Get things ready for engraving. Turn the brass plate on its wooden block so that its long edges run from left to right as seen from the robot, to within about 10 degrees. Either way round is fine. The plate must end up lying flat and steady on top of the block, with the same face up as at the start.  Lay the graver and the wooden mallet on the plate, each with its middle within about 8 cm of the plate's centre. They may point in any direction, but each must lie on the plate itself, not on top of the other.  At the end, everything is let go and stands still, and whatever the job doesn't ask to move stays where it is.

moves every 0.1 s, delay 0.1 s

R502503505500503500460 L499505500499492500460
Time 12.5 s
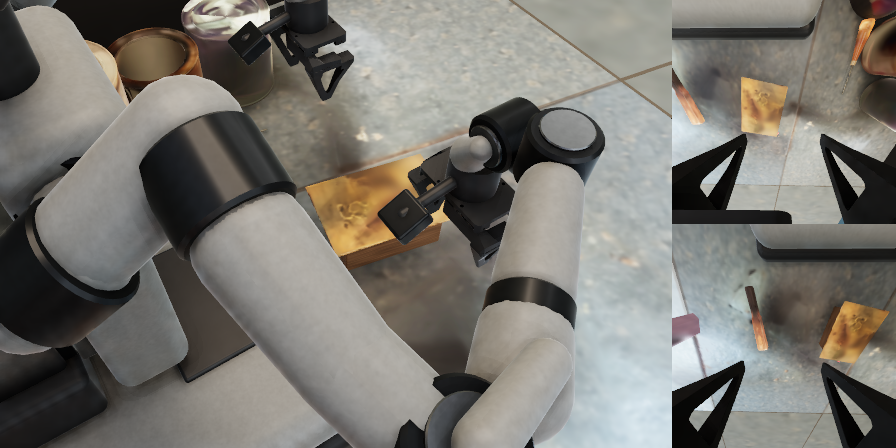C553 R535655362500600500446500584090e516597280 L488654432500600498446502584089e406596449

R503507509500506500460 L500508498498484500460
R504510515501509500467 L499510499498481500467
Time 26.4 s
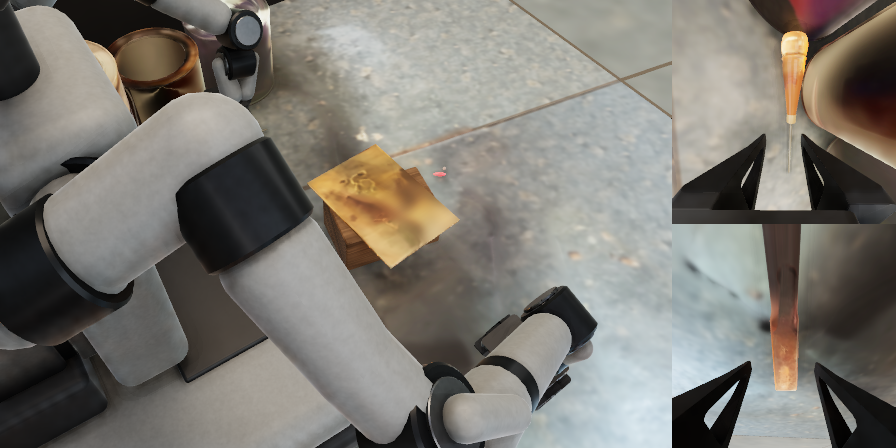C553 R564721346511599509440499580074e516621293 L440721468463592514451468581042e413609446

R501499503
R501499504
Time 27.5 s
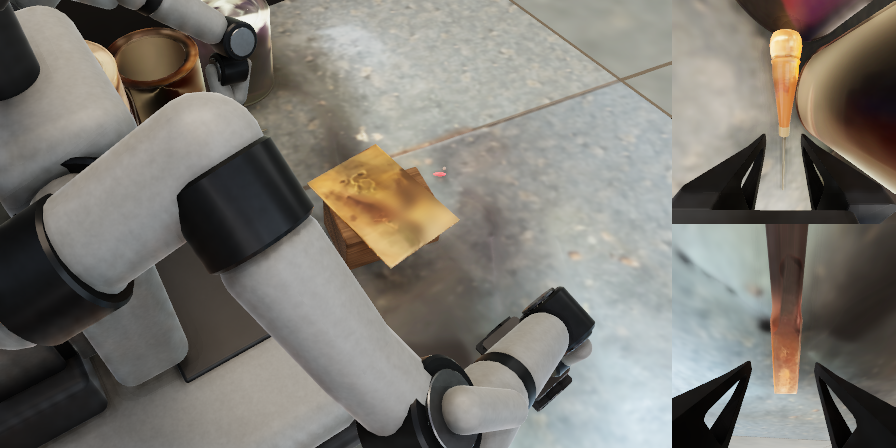C553 R565726346511599509438500579074e515624297 L434729471462591514452467581042e414614445

R497513501 L500510501
R498512500 L502507501
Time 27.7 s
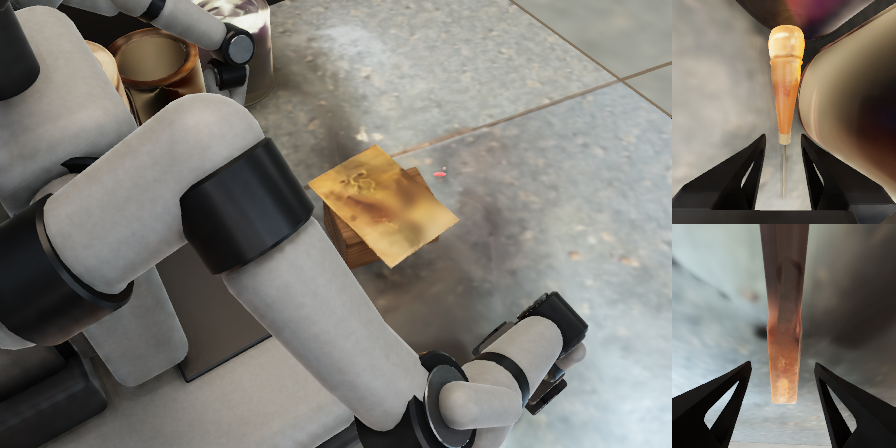C553 R564728346511599510438499578074e515625298 L433730472462591514452467581042e414615445

R498511500500500500500 L503506500
R498509500 L503505499
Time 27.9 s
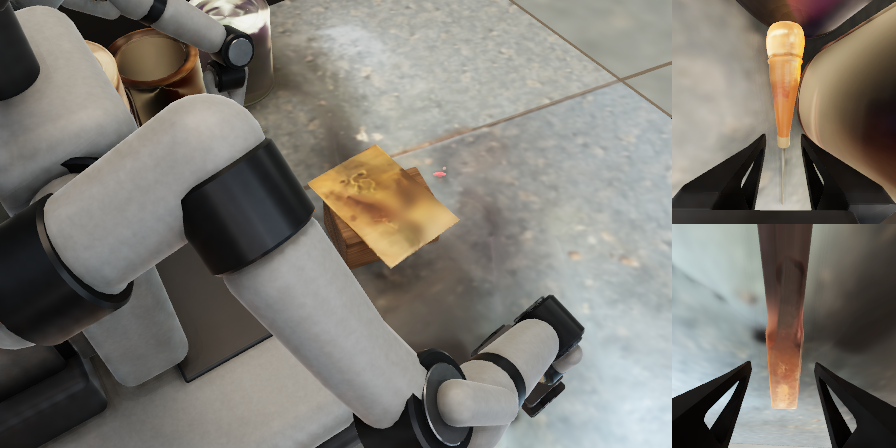C553 R564730346511599509438500578074e515626299 L433732472462591514452467581042e414616445

R499507501 L503504500
R499508500500500501500e502499509 L503504500
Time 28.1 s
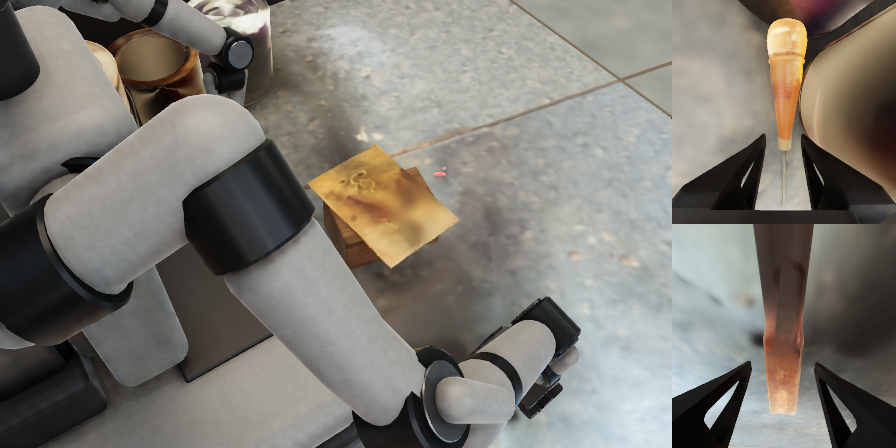C553 R564731346511599509438500578074e515627300 L433732472462591514452468581042e414616444

R498509500e502498510 L503504500
R500506501 L503504500
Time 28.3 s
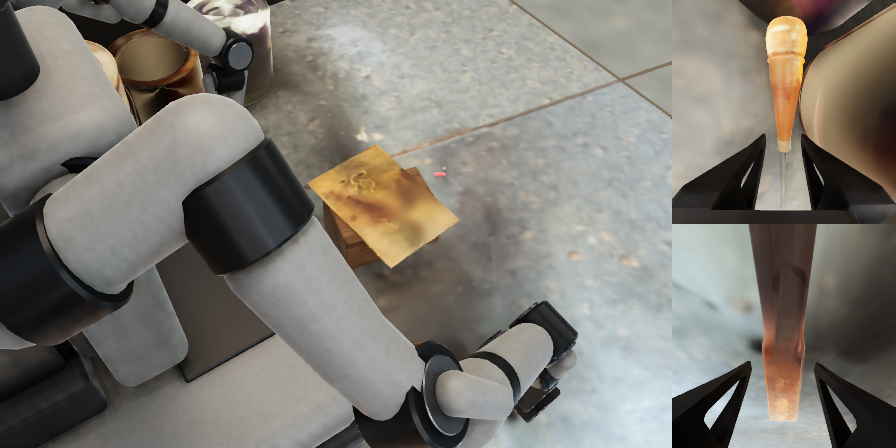C553 R562734344509599508438499579074e515627302 L433733472462591514452467581042e415617444

R504500504 L503502500
R503499504 L504500500
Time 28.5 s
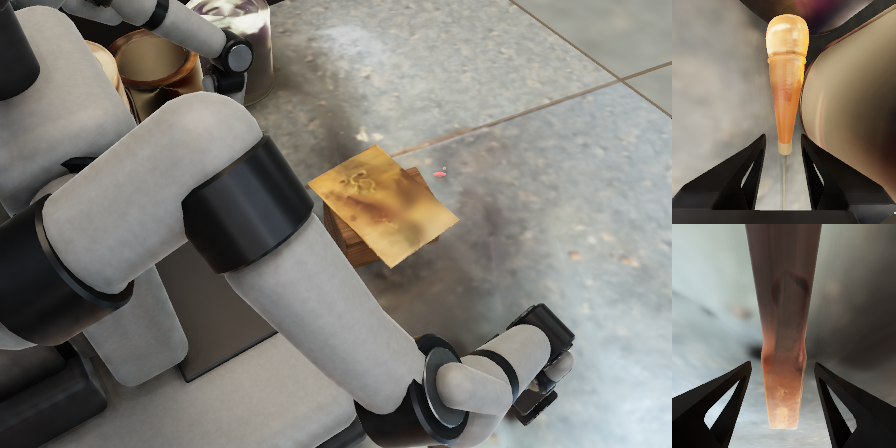C553 R563734346509599509438499578074e515627303 L432734472462591514452467581042e415617444

R502499500 L504500499
R502499500 L504500499
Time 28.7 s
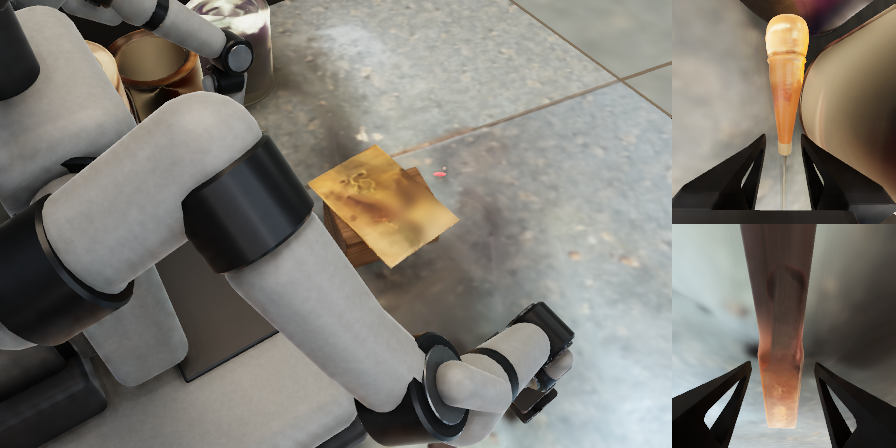C553 R563735346509599509438499578074e515627303 L432734472462591514452467581042e415617444

R502499500 L504500500
R502499500 L503500500
R502499500 L504500500
L503500500
L504500499
L503500500
L503500501
L503500500
L504500500
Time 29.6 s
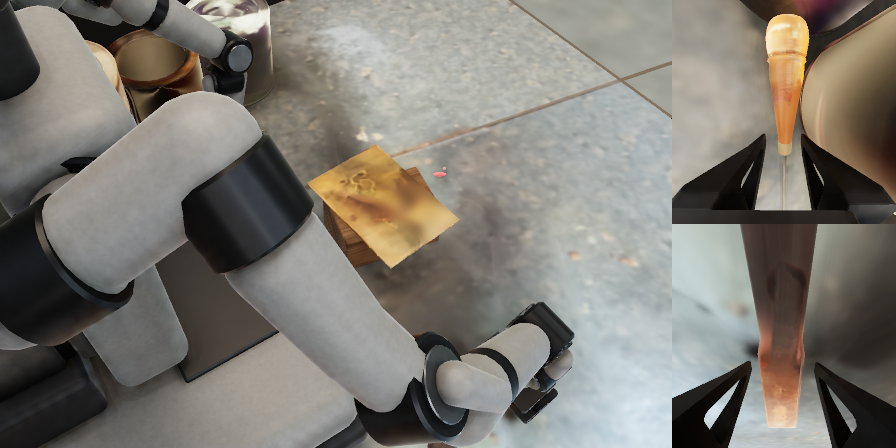C553 R563735346510599509438499578074e515627303 L433734472463592514451468581042e415617444

hold
hold
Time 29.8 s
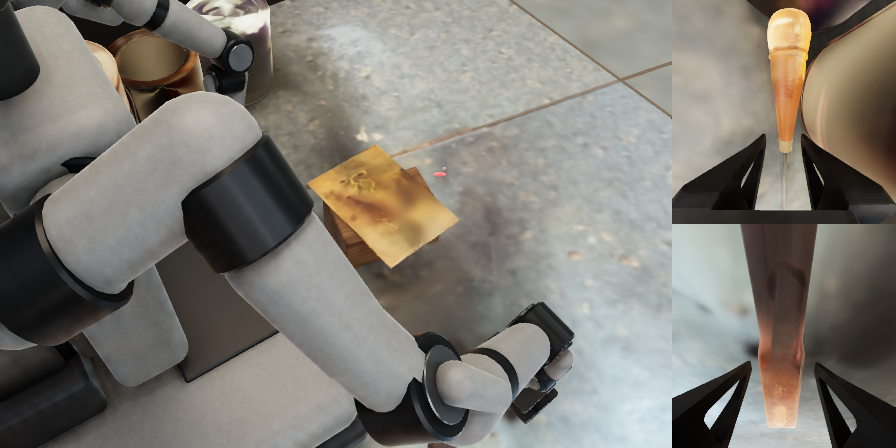C553 R563734346510599509438499578074e515627303 L433734472463592514451468581042e415617444

R500500500500499500460 L500503499499500500460
R500500500500499500460 L500506499499500500460
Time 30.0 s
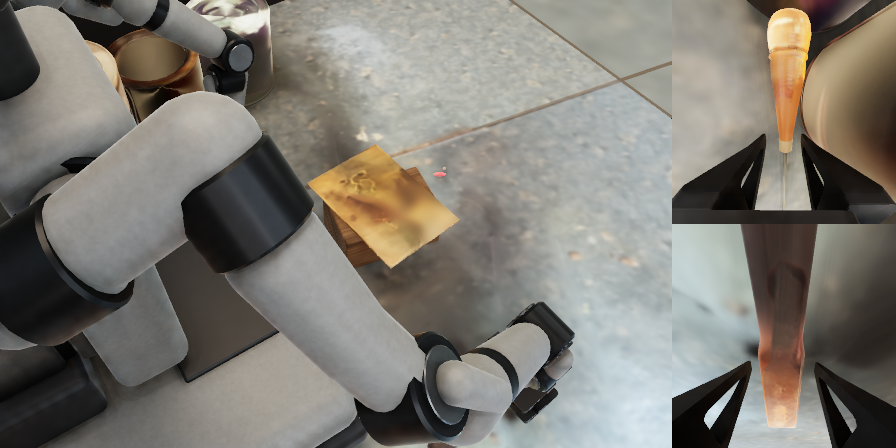C553 R563734346510599509437499578049e515627303 L434734472463592514451468581022e416618444

R500500500500500499460 L498504499500500501473
R500500500500500500461 L496503498500500501484
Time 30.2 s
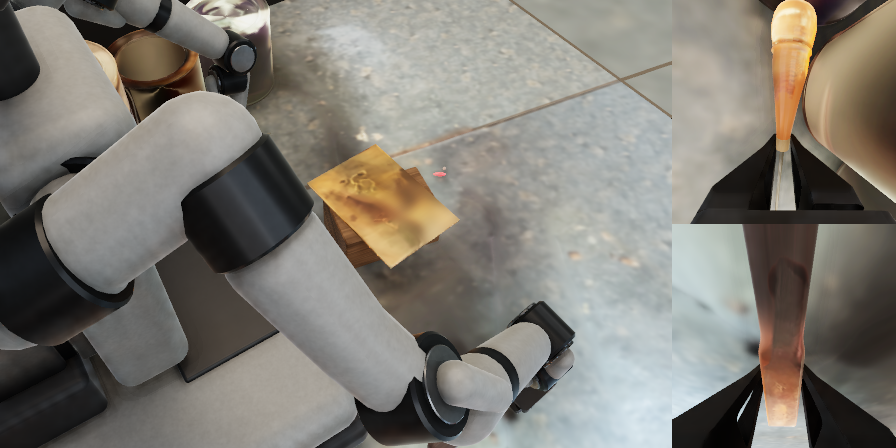C553 R564734346510599509437499578038e515627303 L434734473463592514451468581016e416618444

R499501499500500500463 L497503497499500501484
R498501499500500500463 L497503497499500501484
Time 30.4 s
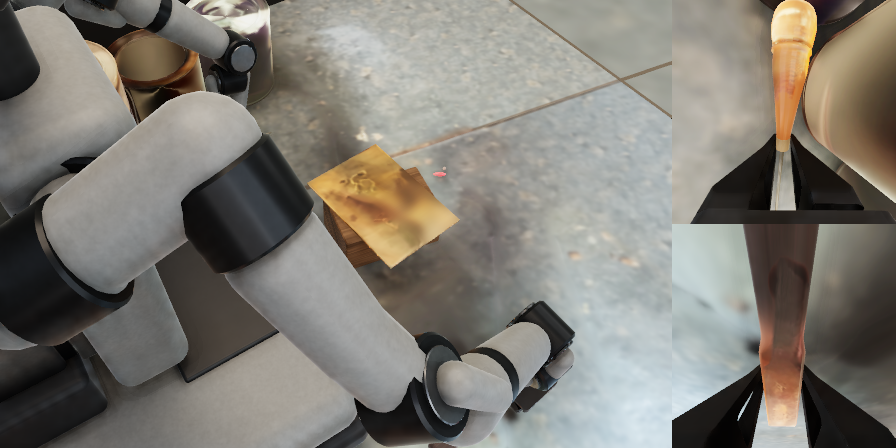C553 R564734346510599510437499578038e515627303 L434734473463592514451468581016e416618444

R499493500500500500463 L501495495
R500485500 L507487493
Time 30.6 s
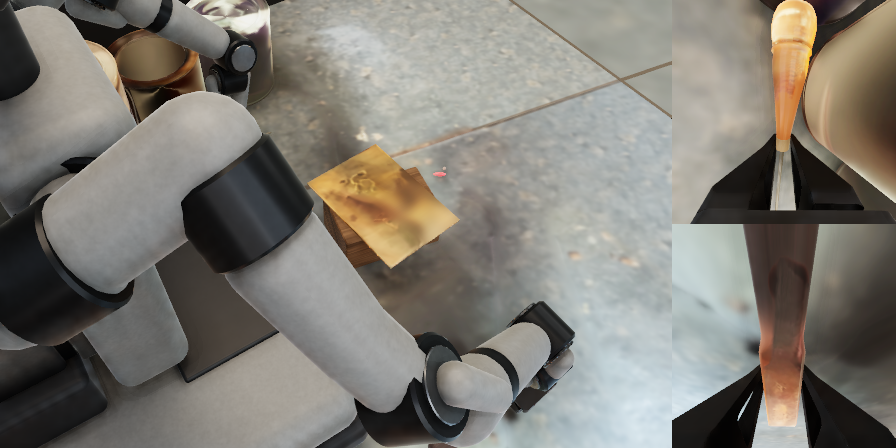C553 R563734346511599510437499578038e515626302 L435734472463592513450468581016e416618444

R501474503500502500490 L513478494500499500490
R504466505499505500490e507477487 L516470500501498500490
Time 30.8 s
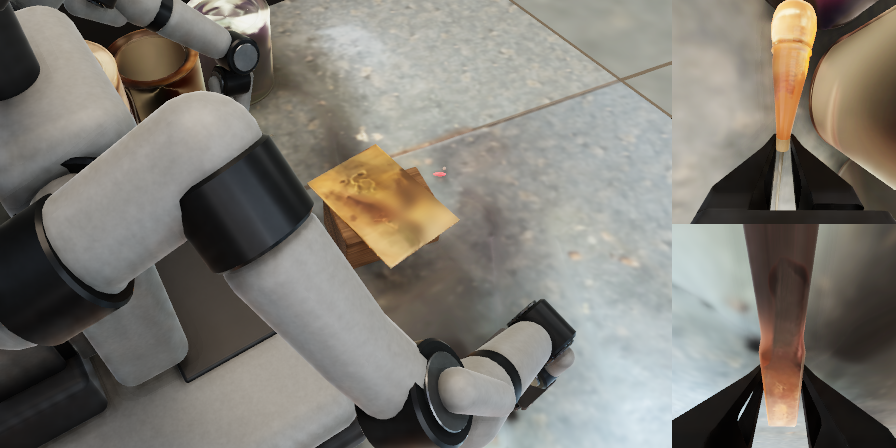C553 R562728347510599509439498579038e516623299 L440730469464593512449470580016e416615445

R506461511500508499490e507476489 L517463504501493500490
R506460514500511499490 L520461504500489499490
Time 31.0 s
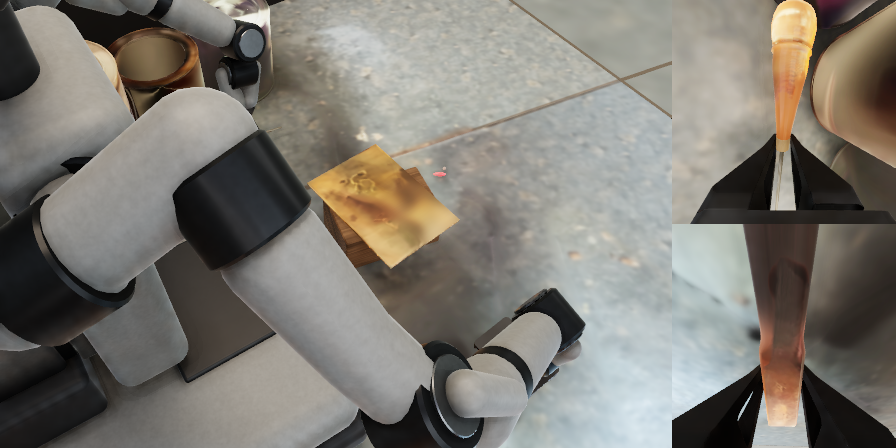C553 R563723349510599509443499582038e517620297 L443725469464593511445470578016e416612446

R504461516500512499490 L524459505500488498490
R504462516500512499490 L524458506500488499490
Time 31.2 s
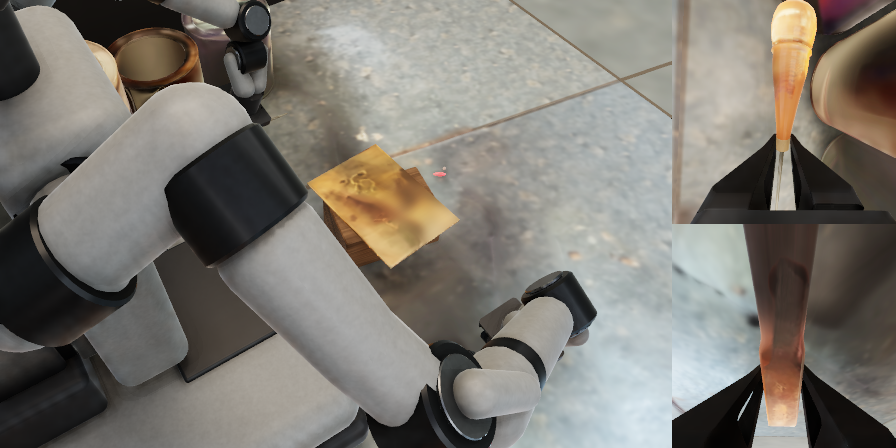C553 R563714353511599507452499588038e518615295 L450715469465594506436471571016e416606447

R505462517500512499490 L525459506500488499490
R505461518500512499490 L525459505500488498490
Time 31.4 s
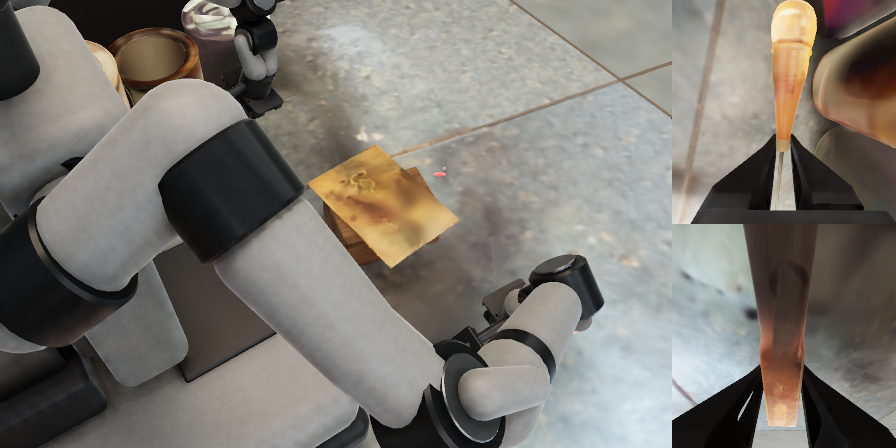C553 R564708356512599506459499591038e518613294 L455709469466594503431473567016e417603447

R503476511500507499490 L512476505501493499490
R502491503 L501492504
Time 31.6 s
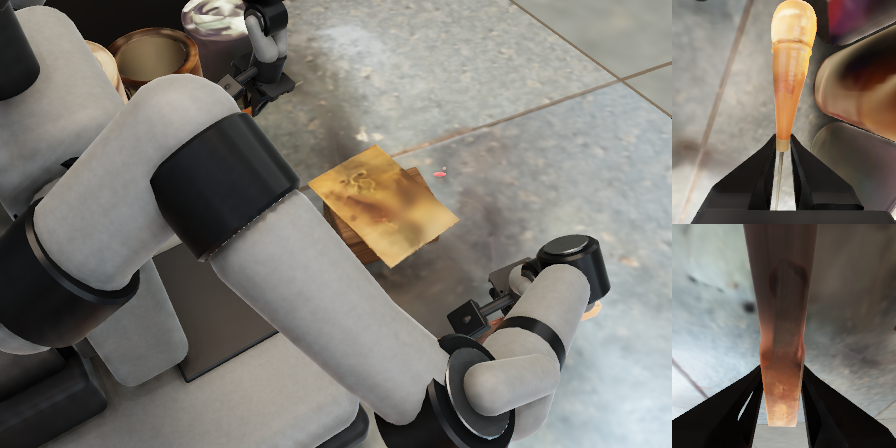C553 R565702359513599506464499593038e519610294 L460702470468595501426475562016e418600447

R500500497 L492501503
R500501497 L493501501
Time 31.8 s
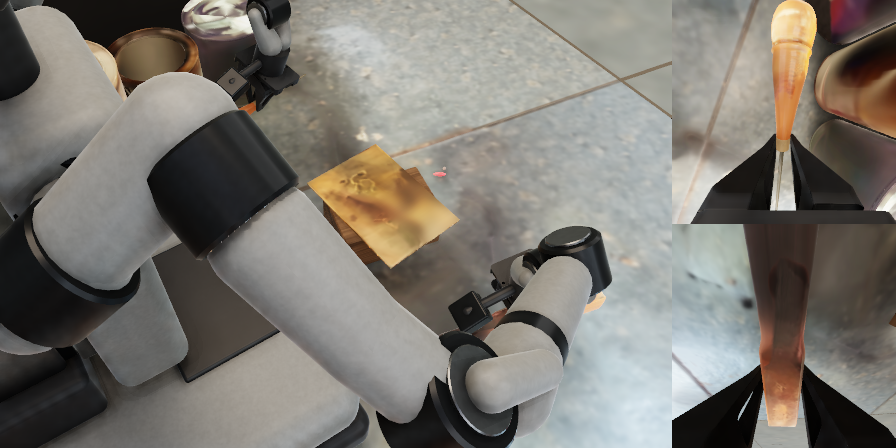C553 R565702359513599506464499593038e519610293 L459702470468595501426475562016e418600448

L494500502
L494500502
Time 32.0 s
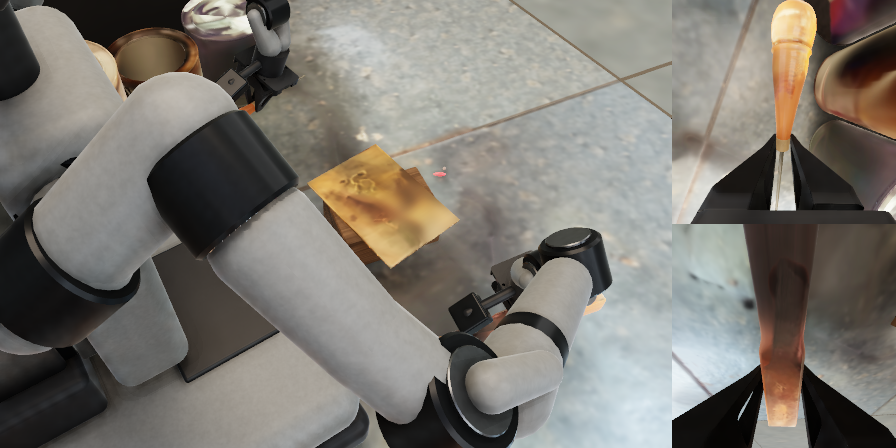C553 R565702359513599506464499593038e519610293 L459702470467595501426474562016e418600448

L496500502
L498500501
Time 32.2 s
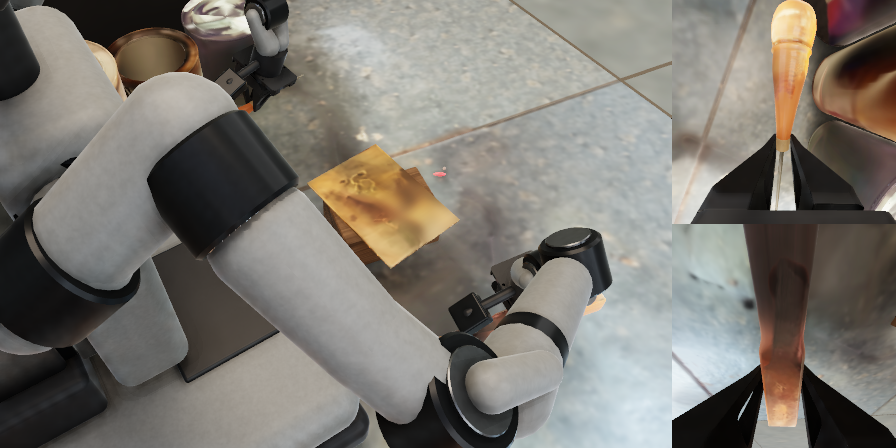C553 R565702359513599506464499593038e519610293 L458702470467594501426473562016e417600448

hold
hold
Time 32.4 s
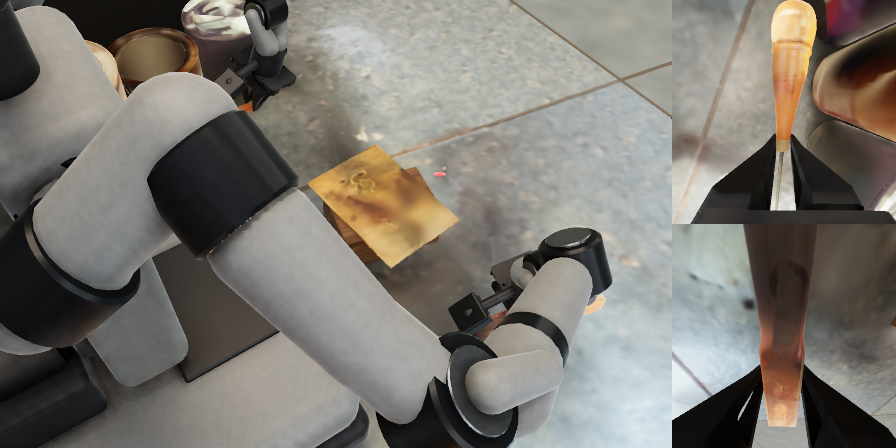C553 R565702359513599506465499594038e519610293 L458702471467594502426473562016e417599448

R496500507500504500490 L502500499500499500490
R492500513500508500490 L504499497499497500490
R485499524500512501490 L507499494499495499490
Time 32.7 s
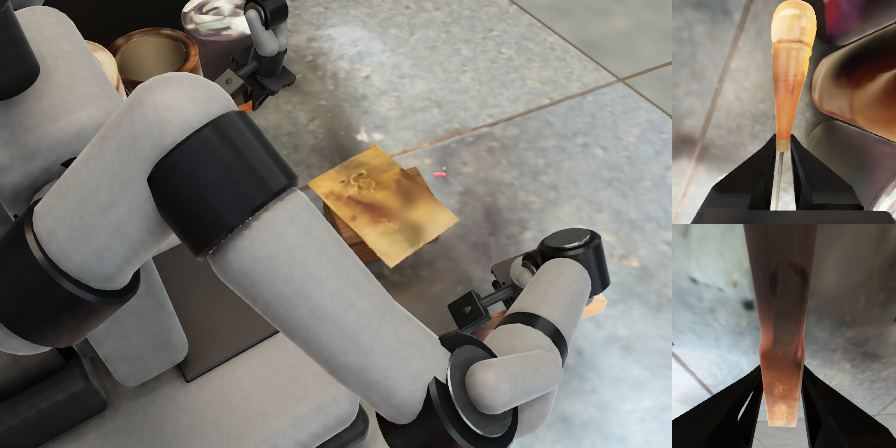C553 R564702360514599503473500596038e519610294 L458702470466594501425473560016e417600448

R480498533501515501490 L509499492499494498490
R484498528501509500490 L507498495500496499490
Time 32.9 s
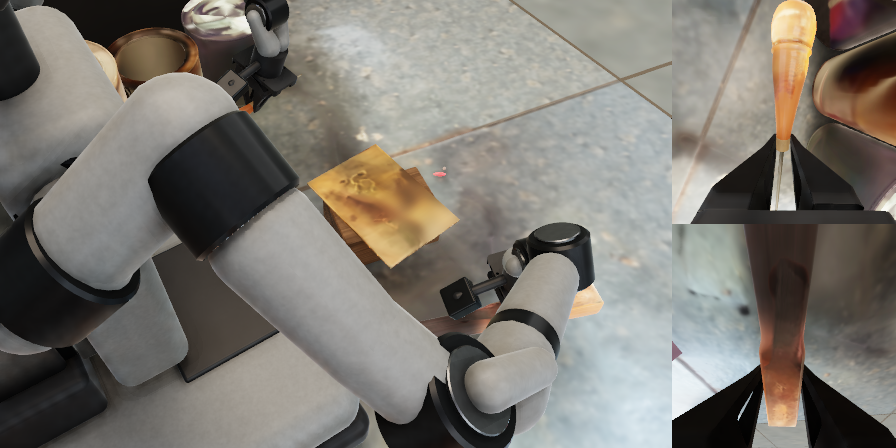C553 R560702366514599503483500599038e519612295 L459703469467594499423473558016e417599447

R483499528501509500490 L509496495499496498490
R483499529500514500490 L509496495499494498490
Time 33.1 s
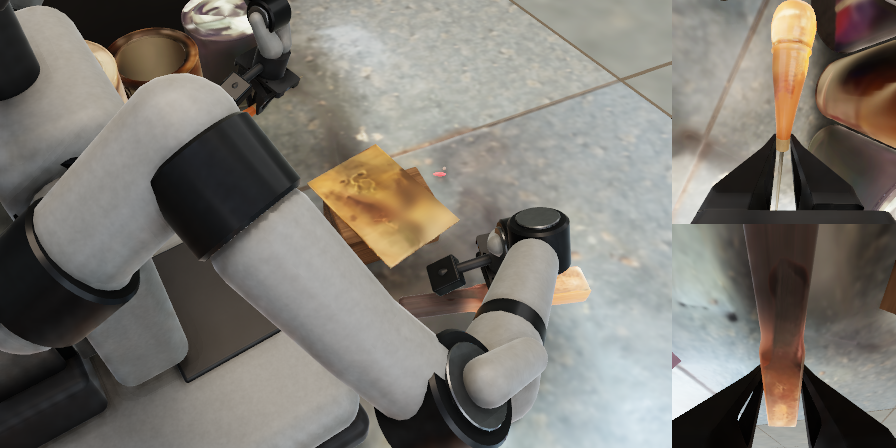C553 R559701370515599500493501600038e519613296 L461702468468595498421474555016e417599447

R484498526501509501490 L507497495500496499490
R481498530502509501490 L507498495500496499490
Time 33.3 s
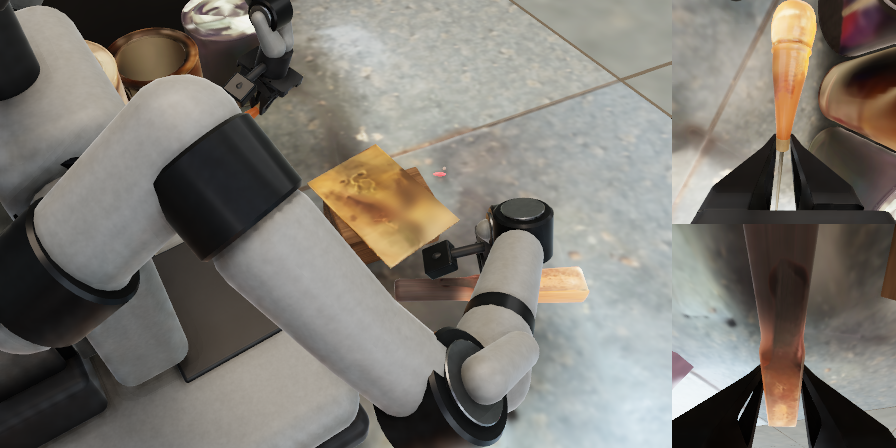C553 R556701375514599501497500600038e518615297 L462702467468595498420474554016e417599447

R482499530501515500490 L509497494499494498490
R484499526501510501490 L507497495499495498490
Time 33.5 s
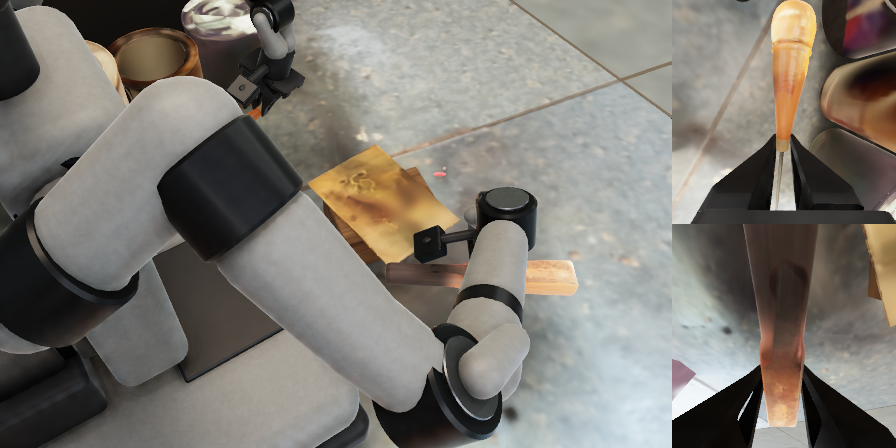C553 R554701380515599498511500599038e518618300 L463702466470595496417476550016e417599447

R479498530502508502490 L507497495500495499490
R481498531500514500490 L508497494500494499490
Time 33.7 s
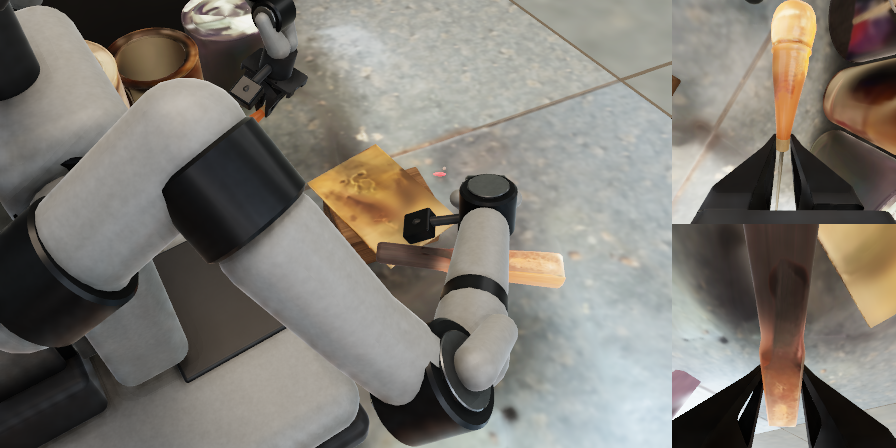C553 R552701383514599497516500599038e518620303 L464702465470595496416475548016e417598447

R484498527501510500490 L508497495499496498490
R481497532502508500490 L508496496499496498490
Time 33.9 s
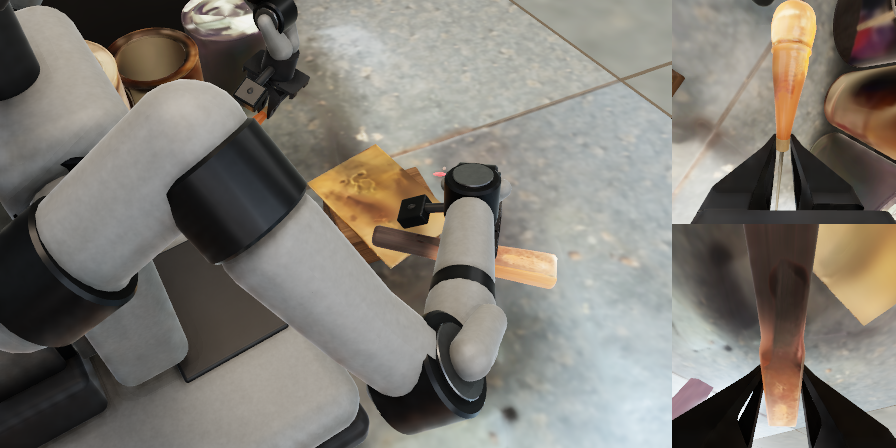C553 R547701389512599497525500597038e517623306 L465701464471595494414476546016e417598447

R484498530501513499490 L509496495499494498490
R486497526501509500490 L508497495500495499490
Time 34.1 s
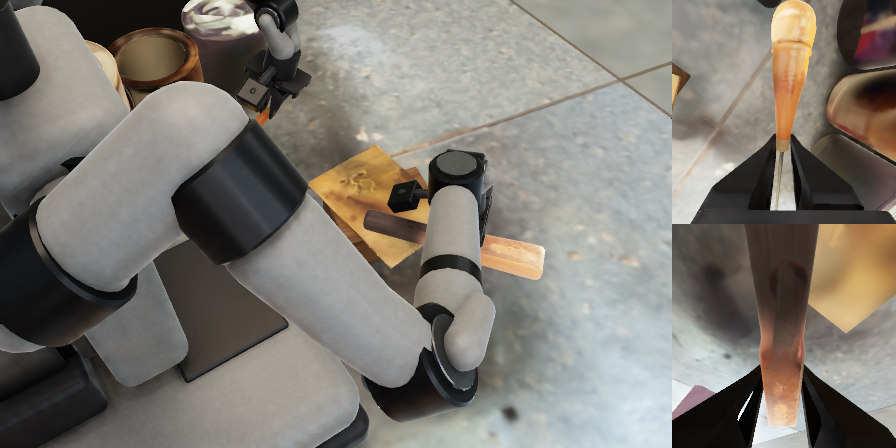C553 R546701392513599495536500593038e516625310 L466701463472596493412477542016e417598447

R483496529501509500490 L508497495500496499490
R484497531500514499490 L509497494499494498490
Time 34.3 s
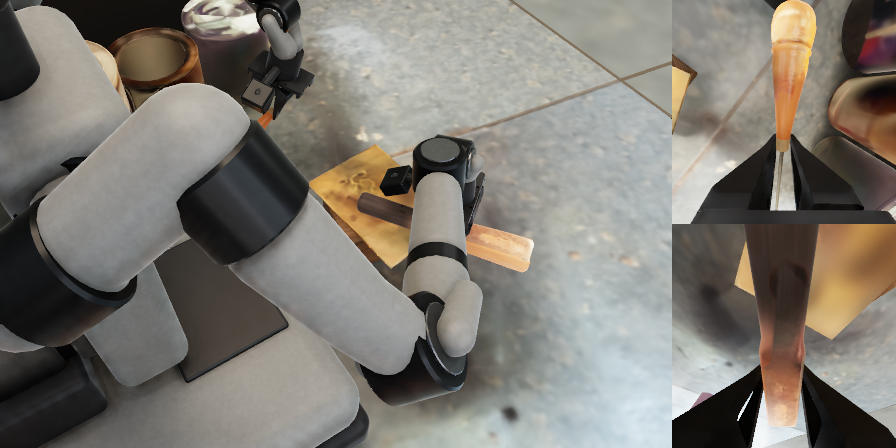C553 R543701397512599494542501591038e515628315 L467701462472596493411477540016e417598447

R486497527501510499490e498499527 L508497495499496498490
R482496530502509500490e497496530 L507497495499496499490
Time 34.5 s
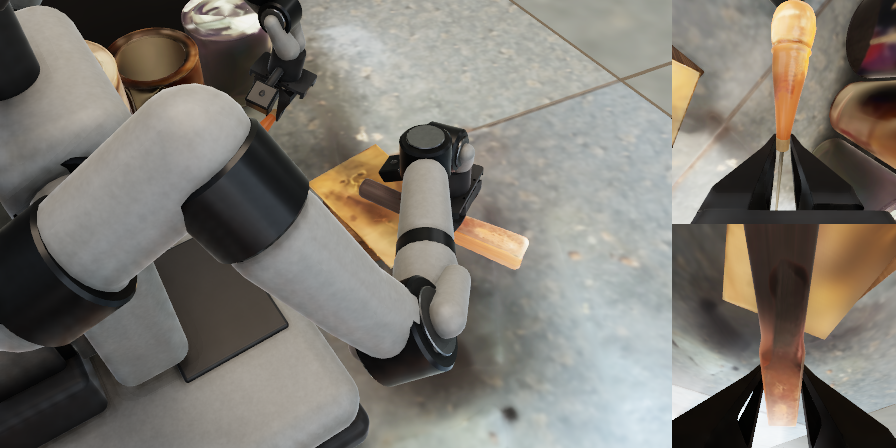C553 R538702403511599492551502586038e514628321 L469700461474596491409479536016e417598447

R486494533501514499490 L508497494500494499490
R491491529502510498490 L508497495499495498490
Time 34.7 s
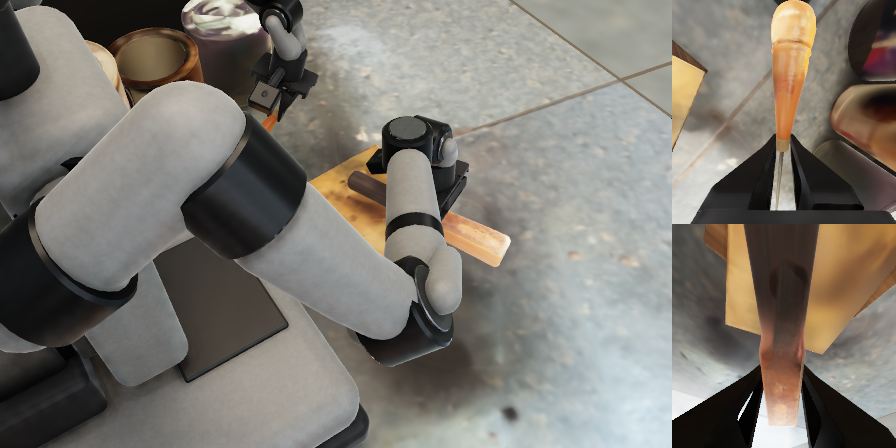C553 R537703405510599490560502580038e513629325 L470700460474596491408479533016e417597447

R485491533503509499490 L508496495499495498490
R484496533501514499490e489494540 L509496495500494498490
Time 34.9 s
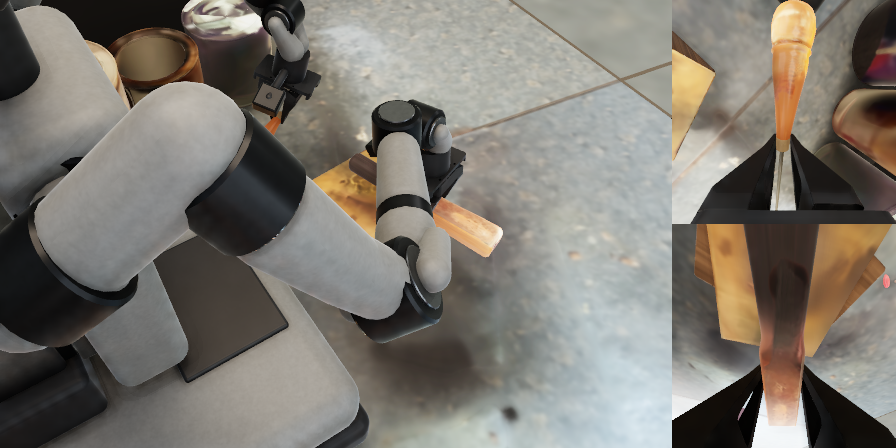C553 R535701411510599491565500576038e511629332 L471700459475596489407480531016e416597447

R486497526501510499490e492490533 L508497495500496499490
R486498528502508499490 L508497494499496499490
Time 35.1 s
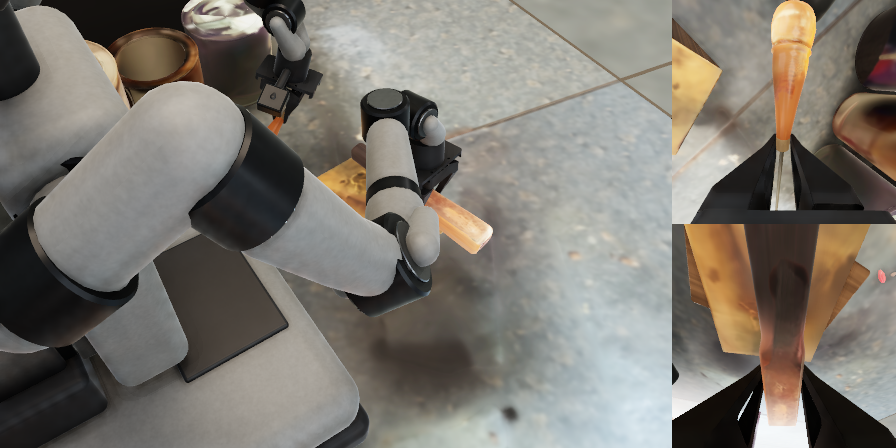C553 R531703416508599488572502569038e509628339 L473699458477597489406480527016e416597447

R491502528502512499490 L509497494499494498490
R491503522502509499490 L508497494499496498490
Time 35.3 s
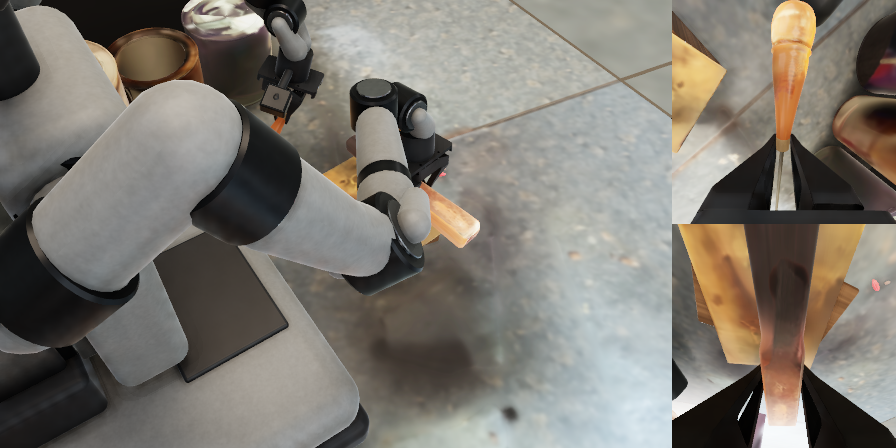C553 R531704419508599487577502563038e507628344 L474699457477597488405481524016e416597447

R490506517502502500490 L506497496499497499490
R495509514e492497515 L505498498499497499490
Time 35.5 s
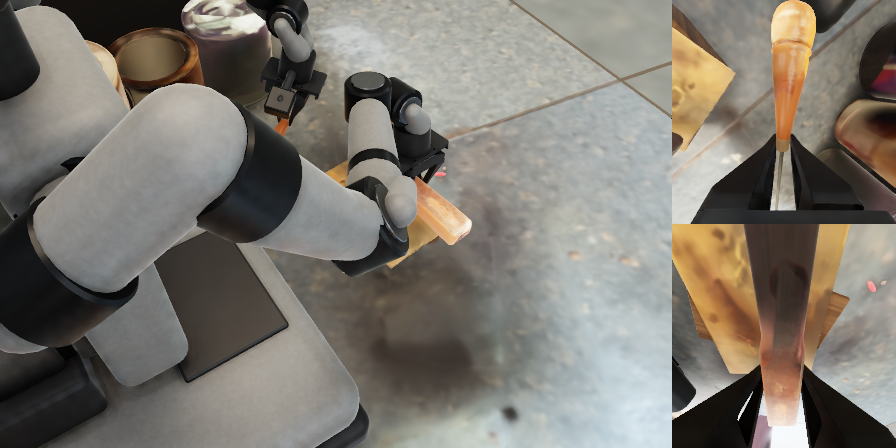C553 R528705422507599488579501561038e505628348 L475699456478597487404481522016e416597447

R498510511e493496514 L505498497
R495507510 L505498497500498499490
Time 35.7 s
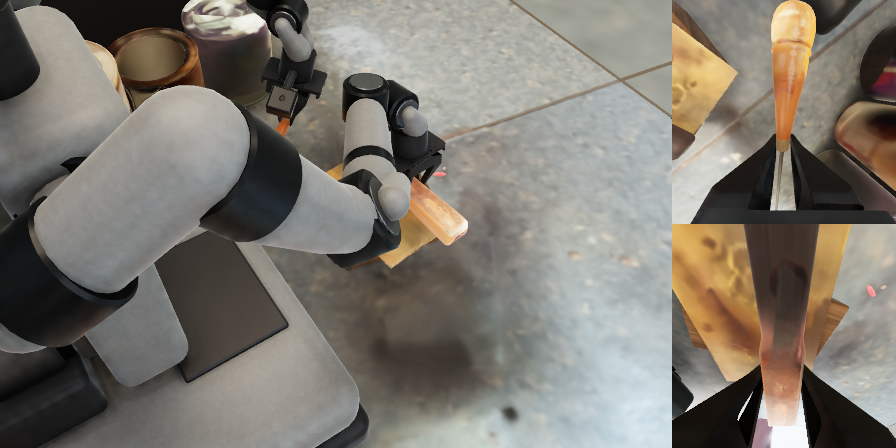C553 R529709422508599487580501560038e503628350 L475699456478597487404481521016e416597447

R495503513 L505498497
R494503511 L505498497499498499490
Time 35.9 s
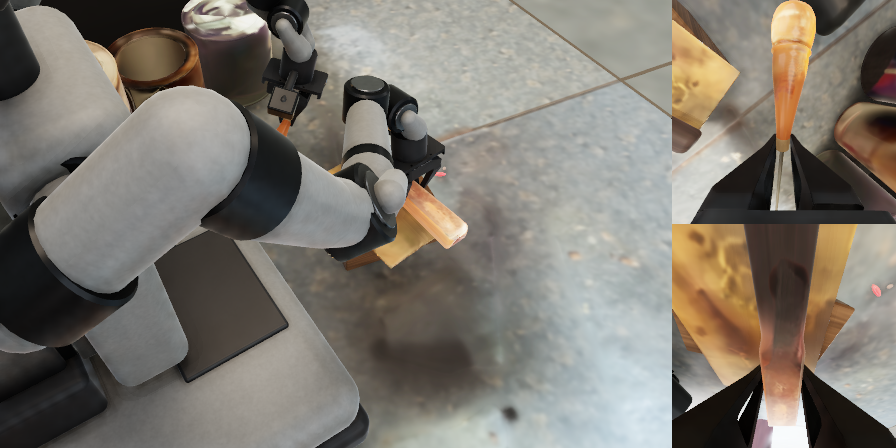C553 R528710423508599488579501561038e502628351 L475699456479597487404482520016e416597447

R496503509 L504498498
R498503508 L504498498
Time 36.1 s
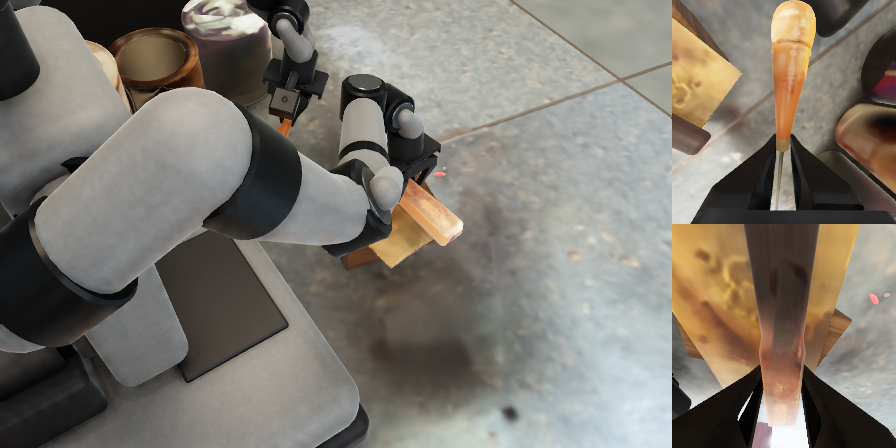C553 R527711424507599488579502561038e501628353 L476699455479597487404482519016e416597447

R499502509 L504498498499499499490
R498501509 L505498498
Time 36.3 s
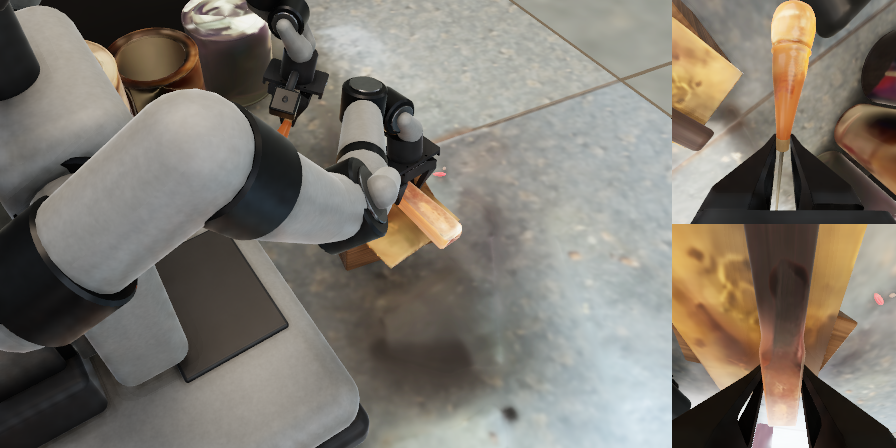C553 R527712425508599488579501561038e500628354 L476699455479597486404482519016e416597447

R498499508 L505498498500498499490
R498499506 L504498499
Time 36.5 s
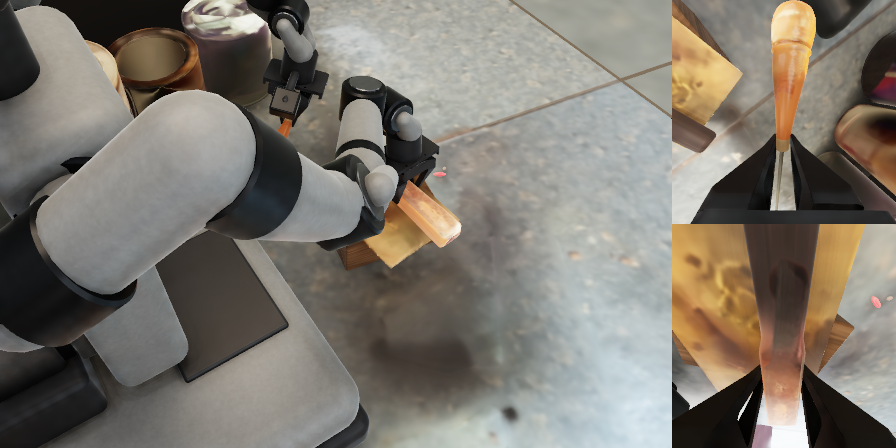C553 R527712425508599488579501561038e500628354 L476699456479597487403482518016e416597447

R499499505 L503498498
R499499505 L502498499
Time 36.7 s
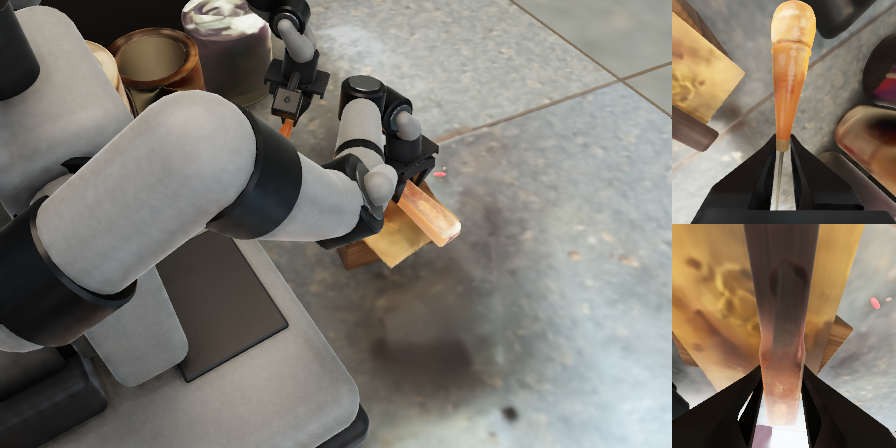C553 R527712425508599488579501561038e500628355 L476698455479597487403482518016e416596447

R499498504 L502498499
R499498504 L502499499
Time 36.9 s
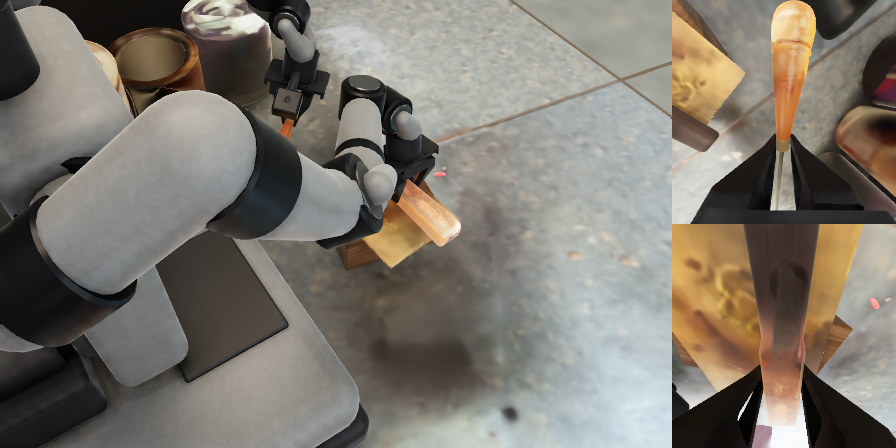C553 R527712426508599488579501561038e500628355 L477698455480597486403482518016e416596447

R500499502
R500500502
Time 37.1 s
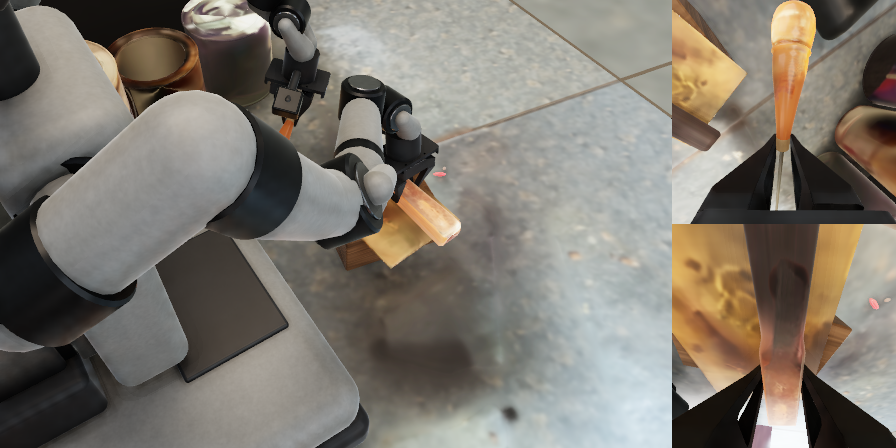C553 R527712426508599489579501562038e499628355 L477698455480597486403482518016e416596447

R499500502
R499499502
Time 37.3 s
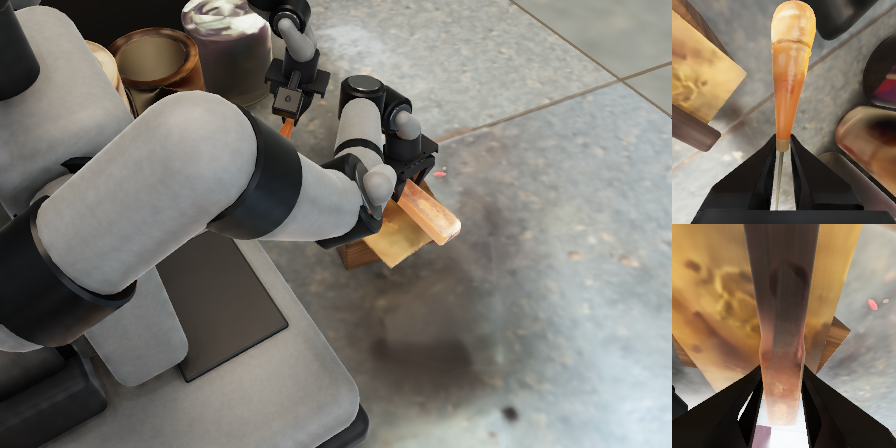C553 R526712426508599489579500562038e499628355 L477698455480597486403482518016e416596447

hold
hold
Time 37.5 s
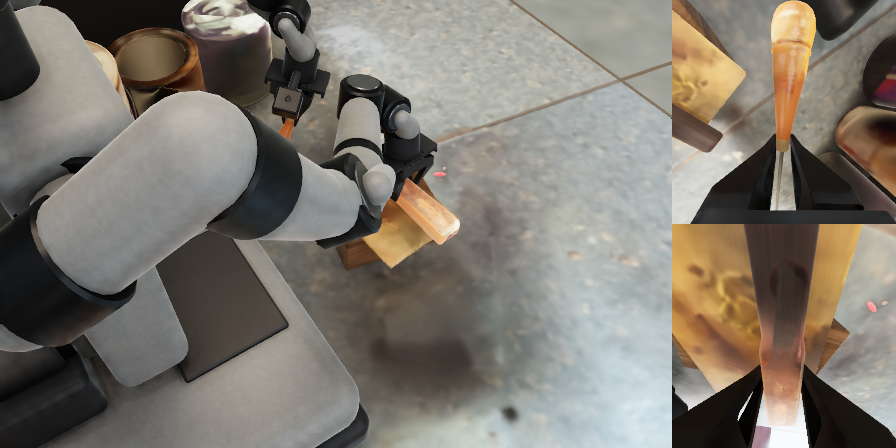C553 R526712426508599489579500562038e499628355 L477698455480597486403482518016e416596447

hold
R501500500500501499524
R500500500500501500524
R500499501500500500522
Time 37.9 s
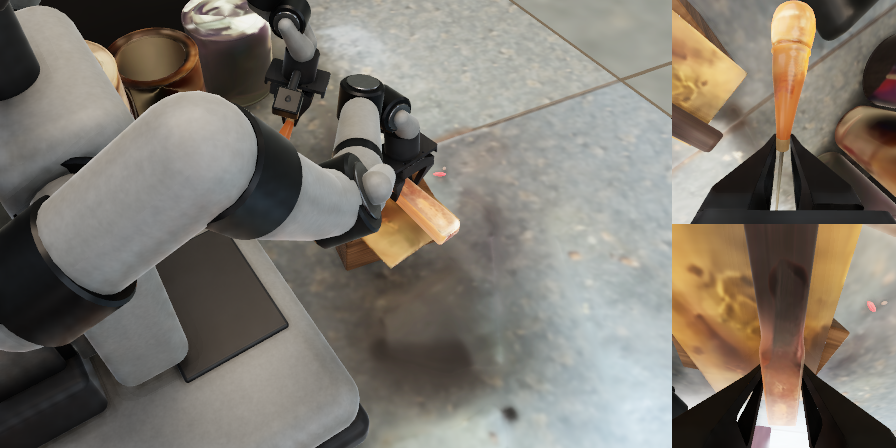C553 R526712427508599490579500562057e499628355 L477698455480597486403482517016e416596447

R501500499500500500505
hold
